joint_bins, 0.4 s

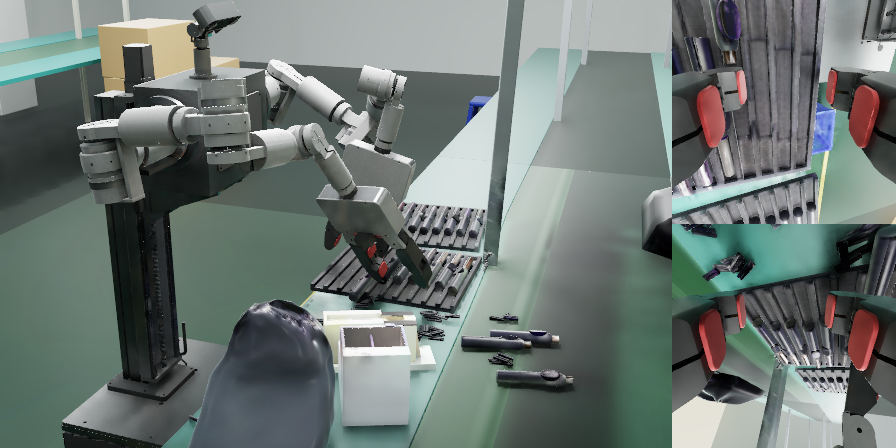R joints 9 81 -9 -95 -101 -53 19, 496 11 88, 30 47 -83, -93 33 -15, 106. L joints -152 -101 146 -78 -67 121 13, 326 159 69, -25 0 -97, -96 7 25, 106. Camera 935 -1681 852, -32 88 -34, 94 34 0

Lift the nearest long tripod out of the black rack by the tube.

144 117 106 97 159 162 77 255 128 128 128 128 128 128 128 255
